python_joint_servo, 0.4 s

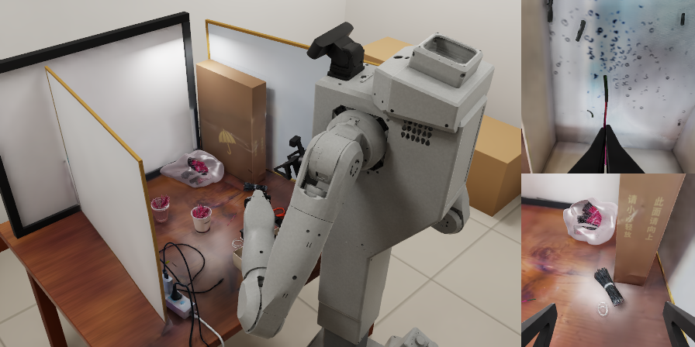R joints 32 -4 -3 126 -4 -27 0, 441 -245 177, 93 1 -37, 1 -100 1, 89. L joints 2 37 -45 -119 -66 44 93, 307 101 55, -1 -1 -100, -99 14 1, 1. Camera -518 1233 1337, 48 -67 -56, -81 -58 0
right.servo_j([0.552, -0.077, -0.044, 2.202, -0.075, -0.463, 0.008])
right.gripper.move(0.089)
left.servo_j([0.033, 0.645, -0.788, -2.081, -1.145, 0.765, 1.624])
left.gripper.move(0.001)

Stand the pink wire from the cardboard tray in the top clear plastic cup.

left.servo_j([-0.014, 0.602, -0.575, -2.111, -0.999, 0.859, 1.524])
left.gripper.move(0.000)
